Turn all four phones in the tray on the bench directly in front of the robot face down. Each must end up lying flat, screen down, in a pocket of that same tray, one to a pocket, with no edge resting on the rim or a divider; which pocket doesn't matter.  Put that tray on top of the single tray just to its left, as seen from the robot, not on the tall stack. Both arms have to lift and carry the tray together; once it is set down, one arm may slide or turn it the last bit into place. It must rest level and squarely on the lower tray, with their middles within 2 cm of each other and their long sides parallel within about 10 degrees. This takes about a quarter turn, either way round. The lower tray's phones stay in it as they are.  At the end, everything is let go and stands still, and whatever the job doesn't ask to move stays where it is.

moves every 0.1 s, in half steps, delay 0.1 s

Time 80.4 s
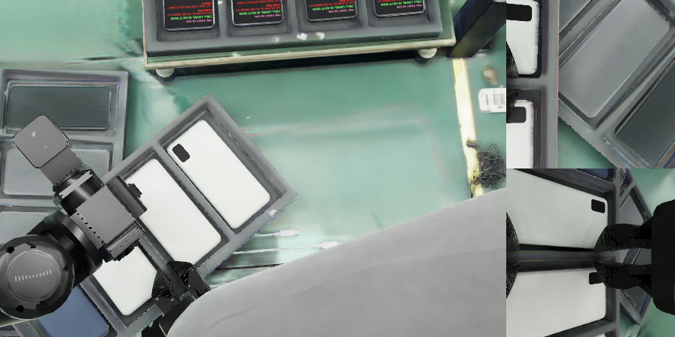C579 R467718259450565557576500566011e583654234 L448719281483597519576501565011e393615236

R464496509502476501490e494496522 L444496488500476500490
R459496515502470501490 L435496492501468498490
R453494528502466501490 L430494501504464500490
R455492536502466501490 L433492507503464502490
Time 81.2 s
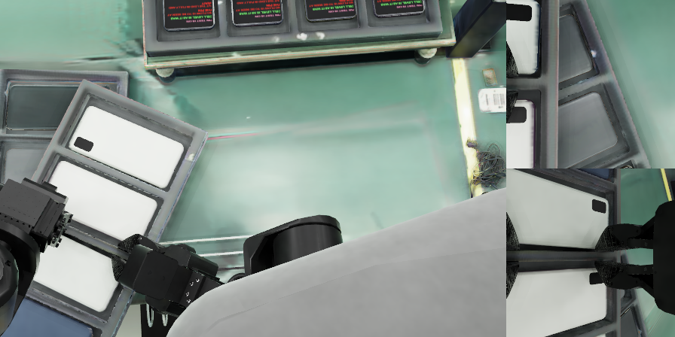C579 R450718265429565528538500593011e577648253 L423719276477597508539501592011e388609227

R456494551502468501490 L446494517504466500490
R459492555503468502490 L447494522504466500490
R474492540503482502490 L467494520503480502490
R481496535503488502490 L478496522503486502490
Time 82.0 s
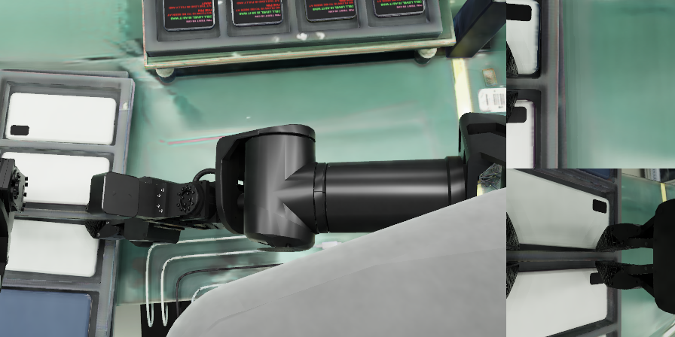C579 R440719278424565504506501600011e566640266 L411720280475597501507501600011e388610227

R493500524 L491500523
R494502518501500503490 L492502518
R495504516 L494504515502496501490
R496502514 L495504513
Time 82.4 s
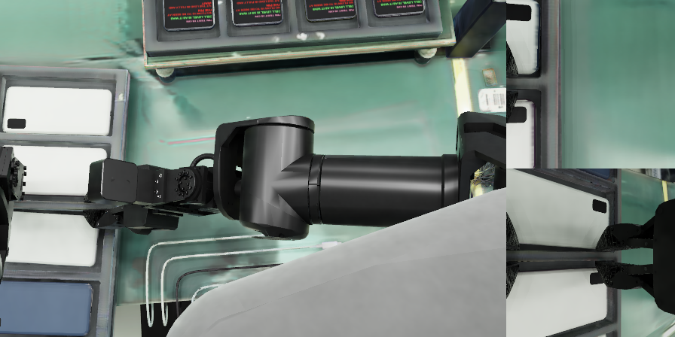C579 R439720282424565503504501600011e565640266 L410721283475597500506501600011e389611228

R497504510 L496504511
R496506507 L495506509
R497502505 L494504506
R498500503 L495502504
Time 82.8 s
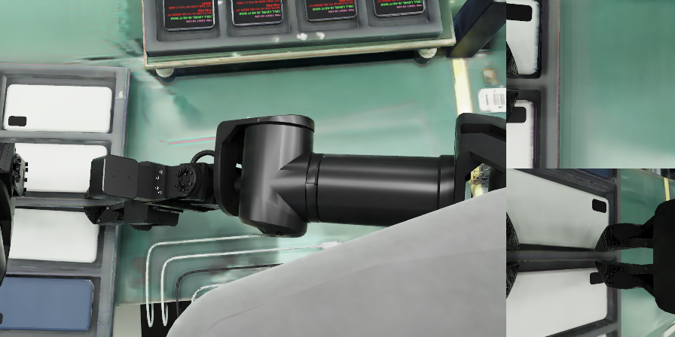C579 R439722283424565503505500600011e564640266 L410723284475597501505501600011e389612229

R499502502 L496504502
L496502502
L496500502
L496498502
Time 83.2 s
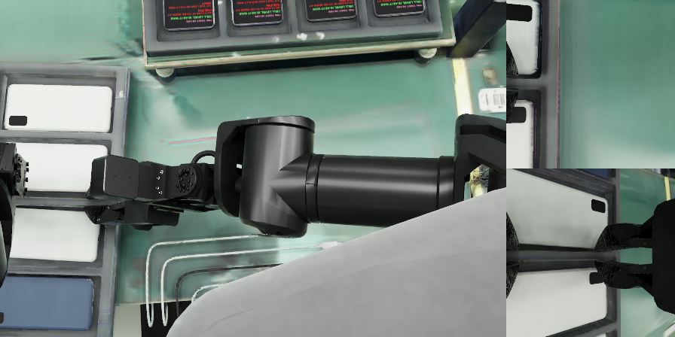C579 R439722283424565503505500600011e564640266 L410723284475597501505500600011e390612229

L496498502
L496498502
L496498502
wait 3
R499500502500498500514 L497500501500500500514
R499500502500498500509 L497500501500500500510
R500486500500500500507 L499486502500500500507
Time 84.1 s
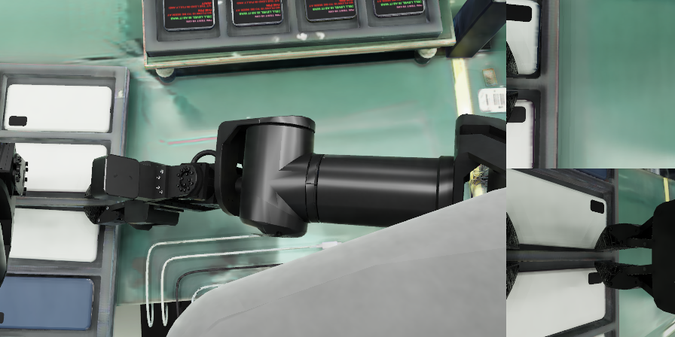C579 R438722283423564503504500600015e564640266 L409723284474597501504500600015e389612229

R500472500 L505472499
R502444501 L506442501
R504422505 L506420501
R522408506 L507406483
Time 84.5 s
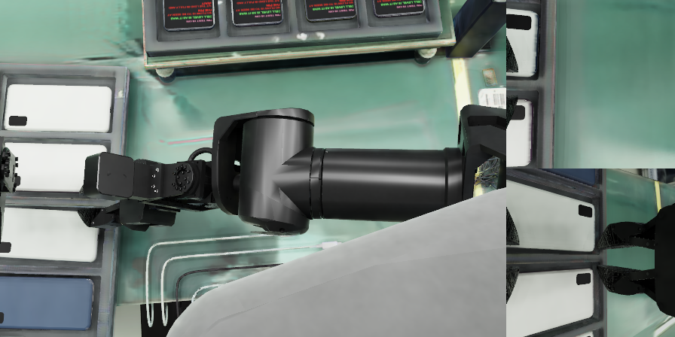C579 R438712283423564503504500600019e568638268 L408712284474597500504501600020e387606227

R545410506e562486513 L508404463
R568426510e578490506 L510412436
R575432507 L509420422
R568456503 L512440421
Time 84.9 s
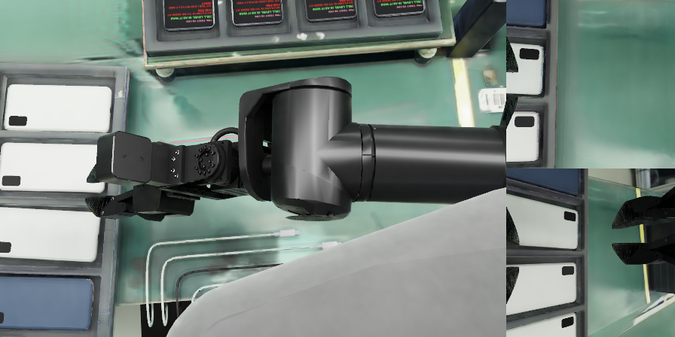C579 R448697283423564503504500600019e578635271 L409696276474597501503500600020e383596220

R550470506 L511460434
R538480502 L510474448
R533486503 L507480457
R523492504 L507488469
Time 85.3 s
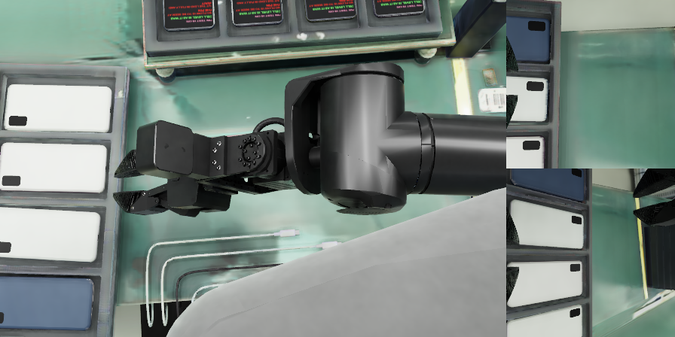C579 R458690284423564503504500600019e589632272 L409686264474597502504499600020e381585212

R518494501 L506492474
R516496500 L506494474
R515498502 L508494475
R515500502 L508496479
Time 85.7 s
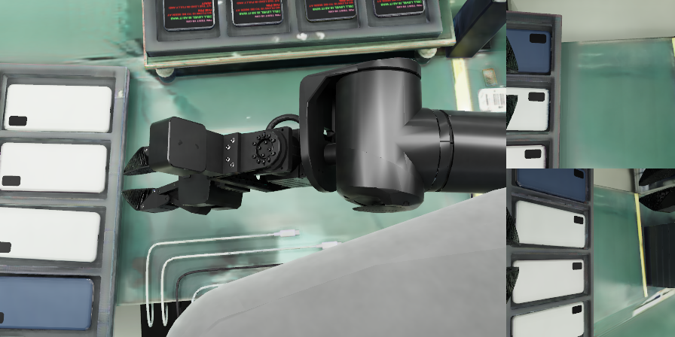C579 R460689284423563503504500600019e592631272 L410684261474597502504499600020e381582210

R513500501e509504493 L506498482
R512500500e507504492 L505498484
R510502499 L506498482
R510504499 L506498482
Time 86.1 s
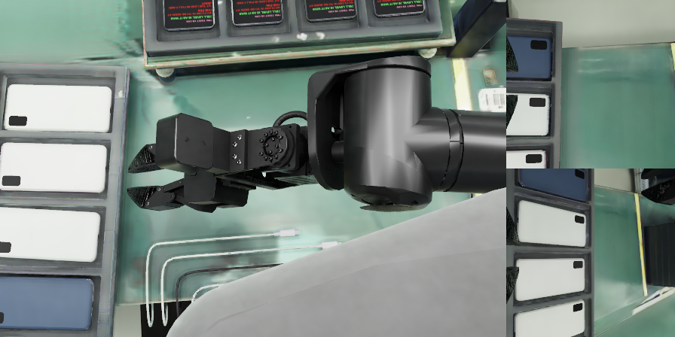C579 R462688285423563503504500600019e593631271 L410683259474597502504499600020e381580208

R512502500 L506498482
R508502498 L505500487
R507504500 L505502491
R505504499 L506504494
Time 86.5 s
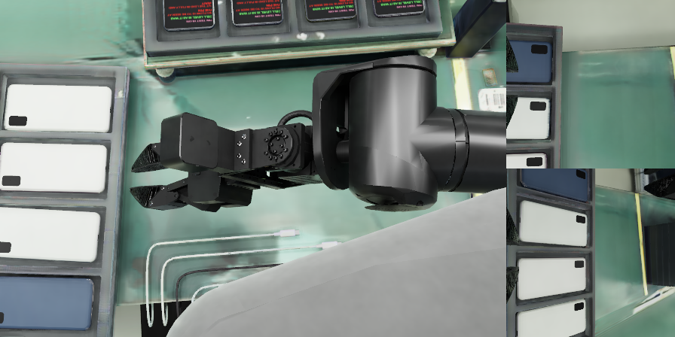C579 R463687285423563504504500600019e594631271 L410682257474597502504499600020e381579207

R505504499 L506502494
R505506499 L506502494
R505506499 L506504494
R503504499 L505502496
L504502498
hold
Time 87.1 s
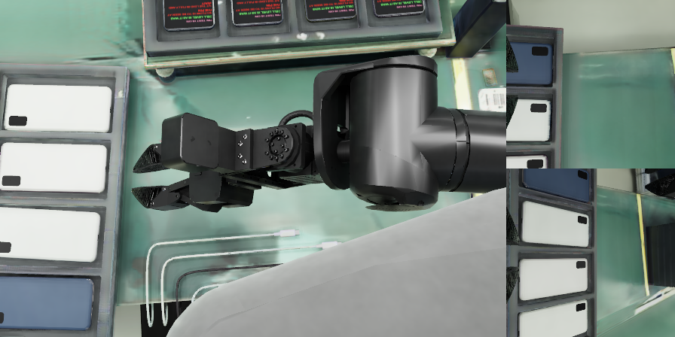C579 R463688285423564503504500600019e594631271 L410682256474597501504500600020e381579207

hold
hold
hold
hold
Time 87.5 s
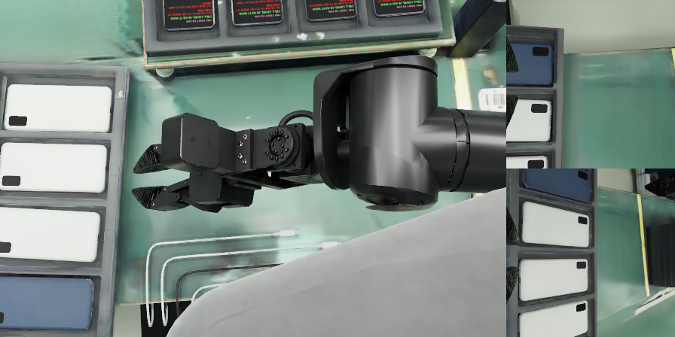C579 R463688285423564503504500600019e594631271 L410683256474597501504500600020e381579207

hold
hold
hold
hold
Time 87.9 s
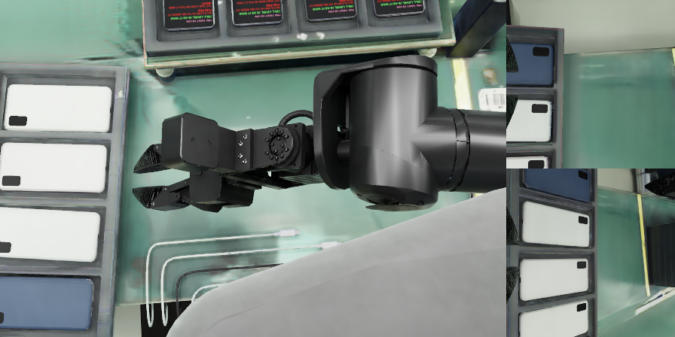C579 R463688285423564503504500600019e594631271 L410683256474597501504500600020e381579207

hold
hold
hold
hold
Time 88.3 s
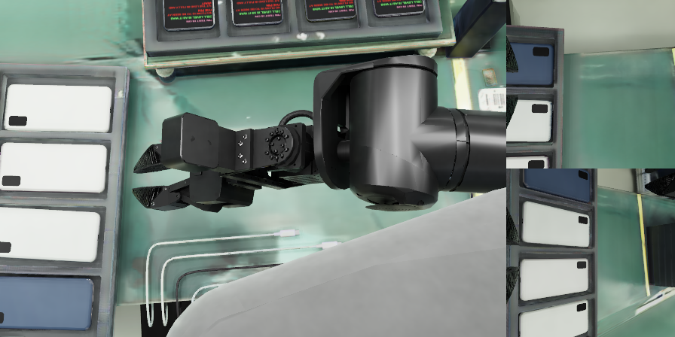C579 R463688285423564503504500600019e594631271 L410683256474597501504500600020e381579207

done
